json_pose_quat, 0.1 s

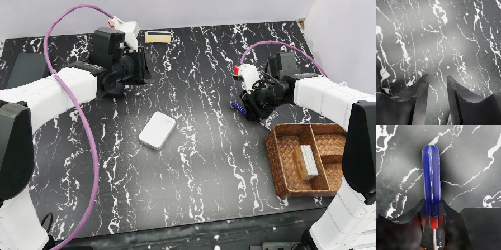R 403 -222 20, 33 36 -87, 74 -67 0, 18. L 490 103 93, 70 -38 -60, -23 -92 31, 24. Camera 3 18 708, 46 -6 -89, -2 -100 6
{"right": {"position": [0.403, -0.222, 0.020], "rotation": [0.101, -0.884, -0.392, -0.233], "gripper": 0.018}, "left": {"position": [0.490, 0.103, 0.093], "rotation": [0.192, 0.894, -0.043, 0.403], "gripper": 0.024}}

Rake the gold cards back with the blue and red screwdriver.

{"right": {"position": [0.409, -0.216, 0.034], "rotation": [0.105, -0.884, -0.391, -0.234], "gripper": 0.000}, "left": {"position": [0.465, 0.062, 0.126], "rotation": [0.324, 0.864, -0.007, 0.386], "gripper": 0.038}}
